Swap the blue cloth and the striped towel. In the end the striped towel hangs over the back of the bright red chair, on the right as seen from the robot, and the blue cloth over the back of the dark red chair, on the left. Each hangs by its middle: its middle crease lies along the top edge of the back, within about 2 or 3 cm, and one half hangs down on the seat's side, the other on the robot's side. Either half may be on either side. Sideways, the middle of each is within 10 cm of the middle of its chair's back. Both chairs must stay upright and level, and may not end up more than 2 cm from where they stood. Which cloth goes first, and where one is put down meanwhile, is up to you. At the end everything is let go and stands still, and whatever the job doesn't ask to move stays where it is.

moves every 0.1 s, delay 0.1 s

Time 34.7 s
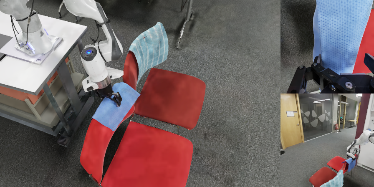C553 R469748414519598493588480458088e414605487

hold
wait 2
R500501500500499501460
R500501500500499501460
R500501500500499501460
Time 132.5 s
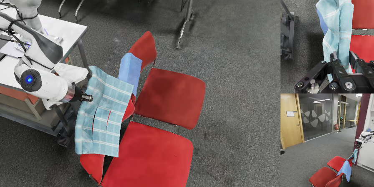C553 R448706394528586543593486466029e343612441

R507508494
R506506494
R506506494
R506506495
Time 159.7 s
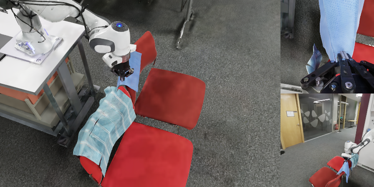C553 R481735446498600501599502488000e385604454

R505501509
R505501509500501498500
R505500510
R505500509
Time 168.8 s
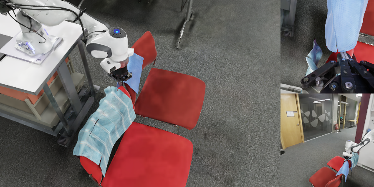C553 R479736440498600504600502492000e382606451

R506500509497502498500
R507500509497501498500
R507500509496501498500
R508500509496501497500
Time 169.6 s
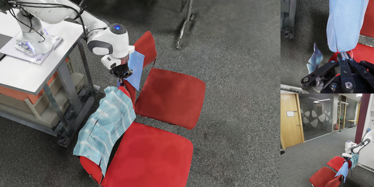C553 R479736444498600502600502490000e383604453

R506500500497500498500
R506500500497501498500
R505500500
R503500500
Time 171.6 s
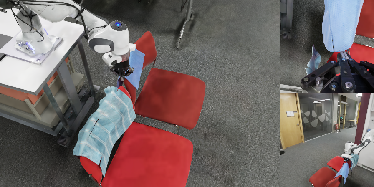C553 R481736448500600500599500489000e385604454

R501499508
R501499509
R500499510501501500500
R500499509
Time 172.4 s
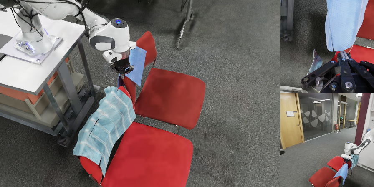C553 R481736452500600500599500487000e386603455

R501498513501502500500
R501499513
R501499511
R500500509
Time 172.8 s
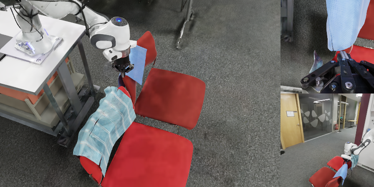C553 R481736454500600499599500485000e386602456

R500500507
R500501506
R500501506
R500501506
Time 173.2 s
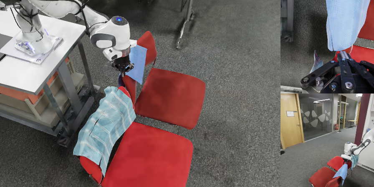C553 R481735455500600499599500485000e386601457

R500501505
R499501504
R499501503
hold
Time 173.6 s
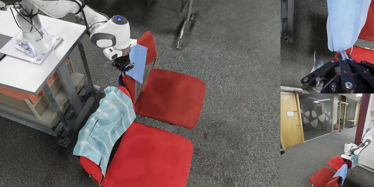C553 R481735456500600499599500485000e386601457

hold
hold
hold
hold
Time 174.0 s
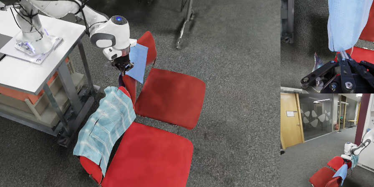C553 R481735456500600500599500485000e386601456

hold
hold
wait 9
R501489499
R501478498
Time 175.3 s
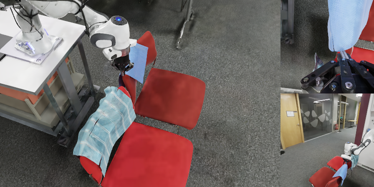C553 R481735456500600501599500484000e385601456

R500464506499499499540
R498453512498499499540
R492447528496500499540
R486447541495500499540
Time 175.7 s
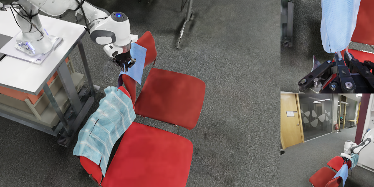C553 R484728459503600504599498484016e383599457

R480449551494500500540
R477452553493502500540
R476454553492503499540
R476457551492504499540
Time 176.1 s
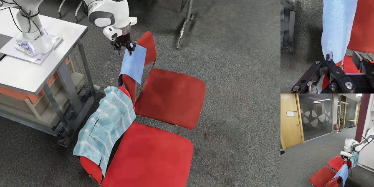C553 R484714476506600506599495486050e378590465

R478471531492503499534
R480487512492503500525
R483499497493504500516
R487504494495504500508
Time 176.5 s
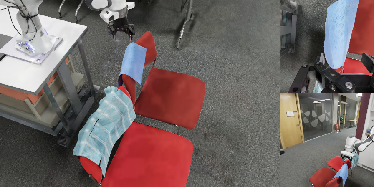C553 R481704488507600503599493486084e374581475

R490504495496503500500
R492503497496503500500
R493501498496502500500
R496500498497502500500
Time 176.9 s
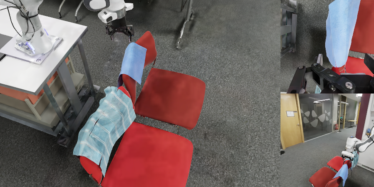C553 R479705487507600502599493484088e373580477

R498499498
R499499498
hold
hold
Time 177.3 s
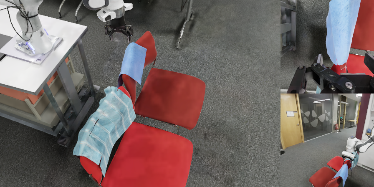C553 R478704486507600498598493483088e373579480

hold
R501500502
R502500502
R502500502
R502500502
R502500502
R502500502
R501500502
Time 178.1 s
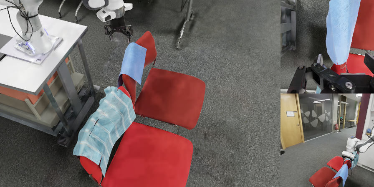C553 R478704486507600498598493483088e373579480

hold
hold
hold
hold
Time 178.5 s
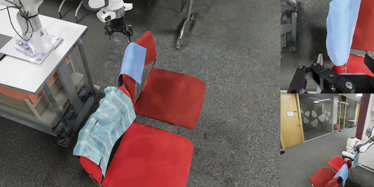C553 R478705487507600499598493483088e373579479

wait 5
R503512508500499498500
R507524516500498495500
R509531521500498493500
R508539526500498492500
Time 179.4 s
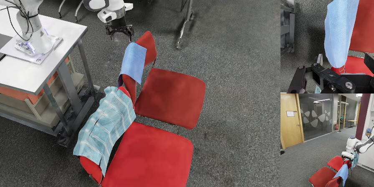C553 R480706489510599500598490484088e374580479

R508543528501499491500
R508540526501500491500
R509541527501500491500
R510542527501499490500
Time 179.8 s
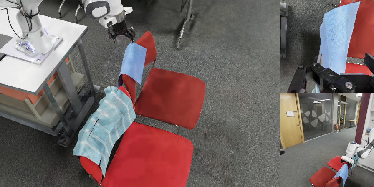C553 R483717496518598501597482485088e382583477

R509539526501499491500
R508537521501500493500
R509532514501500495500
R511527508500500496500
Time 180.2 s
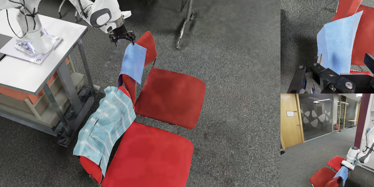C553 R484728503525597503596475486088e391588477

R511520505500500497500
R510517503
R509515502e512515491
R508514502e510515490
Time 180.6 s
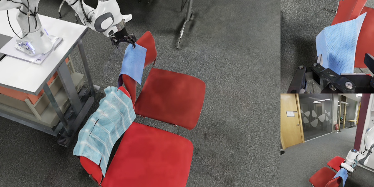C553 R485734504527596503596474486088e396592476

R506514501
R505514500
R505514499
R505513499
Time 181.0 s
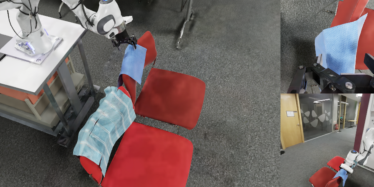C553 R487737505527596504595473486088e398596474

R504510499
R504507500e505508495
R503505500e503506496
R502504499
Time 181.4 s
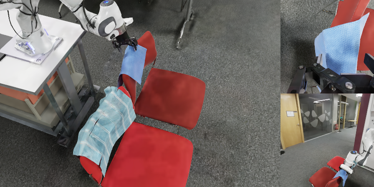C553 R487740505528596504595473486088e399598472

R502503499
R501502499
hold
hold
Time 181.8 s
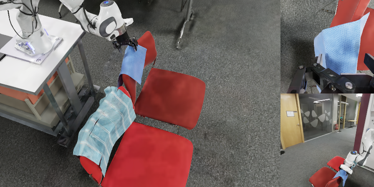C553 R488740505528596504595473486088e400598472

hold
hold
hold
R501502499
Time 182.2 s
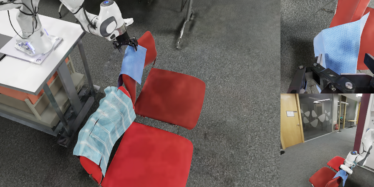C553 R488740505528596503595472486088e400599472

R502505499
R502505499
R502508499
R502509499
R502508499e502509491
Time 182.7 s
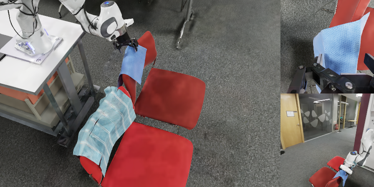C553 R488742505528596503595472486088e401600471

R502509499e502510491
R503509499
R502507500
R503507500
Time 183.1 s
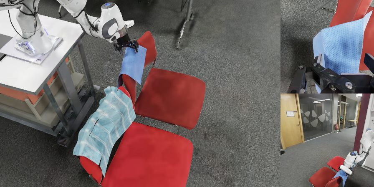C553 R489744504528596502595472486088e401602469

R503508500
R502506500e501509491
R501505500e500507492
R500503501
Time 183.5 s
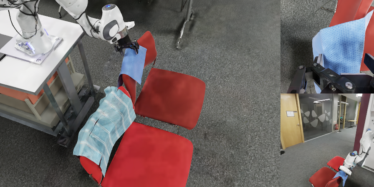C553 R490746504528596502595472486088e402604468

hold
hold
hold
hold
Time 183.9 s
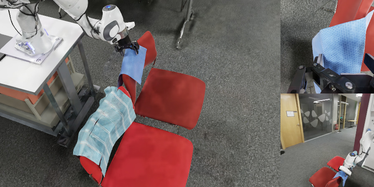C553 R490746504528596503595472486088e402606466

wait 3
R500503499
R500506499
R501507499
R503508499
R505508498e502512492
R507506496e501511491
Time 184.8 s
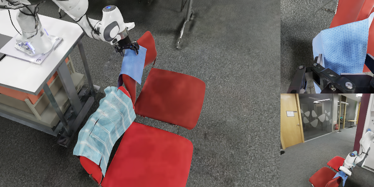C553 R490748504528596503595472486088e402607465

R509504497
R510501497501501500500
R510499498
R509497498
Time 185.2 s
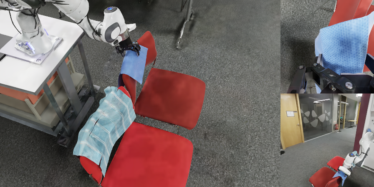C553 R492748503528596503595472485088e403609464

R508496498501501501500
R508495498
R507495498
R507495498501500502500
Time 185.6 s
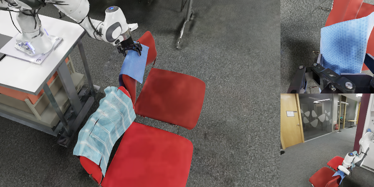C553 R494747502529596502594472483088e403610463

R506495499
R507495499501500503500
R507495499
R506496499
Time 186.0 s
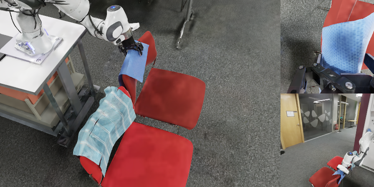C553 R496746502528596502594473482088e402609463

R506496499
R506496499
R506497499
R506497499
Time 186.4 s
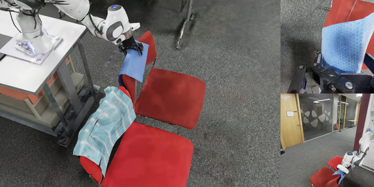C553 R496746502527596502595474481088e402609463

R506497499
R506497499
R506496499
R506496499
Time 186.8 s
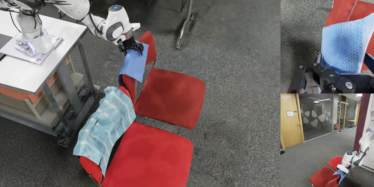C553 R496746502526597503595475482088e402610463

R506496499
R504498499
R501500499
R500501499
R500504500
R499507500
R499507500
R499507500
R499507500
R499507500
R499507500
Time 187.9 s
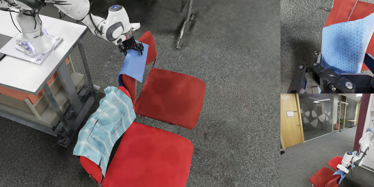C553 R496746502526597503595475483088e402610463

R499507500
R499506500
R500506500
R500506500
R500505500
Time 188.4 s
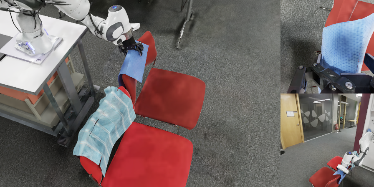C553 R495746502526597503595475483088e402610463

R500505500
R500503500
hold
hold
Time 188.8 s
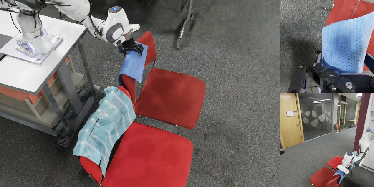C553 R495748502526596503595474483088e403610463

hold
hold
R500499502500500504500
R500498502500501507500
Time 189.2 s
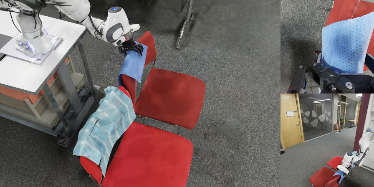C553 R495748501526596503595474483088e403611463

R499498502501500511500
R499498502502499513500
R500497503502498513500
R502495503503498512500
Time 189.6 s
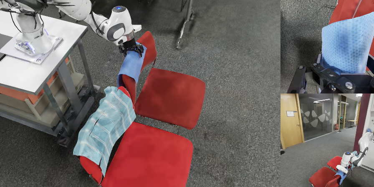C553 R494749501518598502597483481088e404611463

R503494503504498512500
R504493503505498512500
R505492503504498509500
R506491502504498505500
